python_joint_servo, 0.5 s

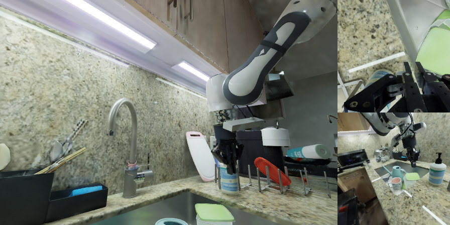R joints -9 19 2 -118 -18 134 34, 578 -113 111, -3 -20 -98, 49 85 -19, 13. Camera 401 425 200, 66 -72 22, -74 -67 3
arm.servo_j([-0.162, 0.325, 0.035, -2.053, -0.320, 2.340, 0.599])
arm.gripper.move(0.013)

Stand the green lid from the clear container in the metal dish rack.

arm.servo_j([-0.197, 0.472, 0.037, -2.019, -0.089, 2.484, 0.708])
arm.gripper.move(0.021)
